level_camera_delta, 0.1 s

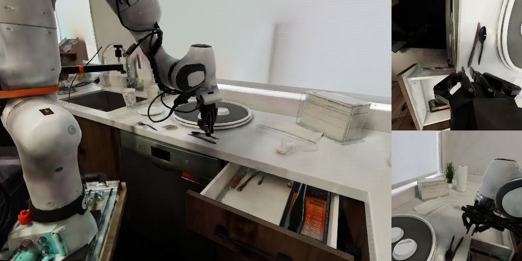R 57 369 844, 11 98 19, 49 -22 85, 22. Camera 432, 0 39 92, 100 0 0

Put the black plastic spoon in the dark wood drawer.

R503512540486503508501
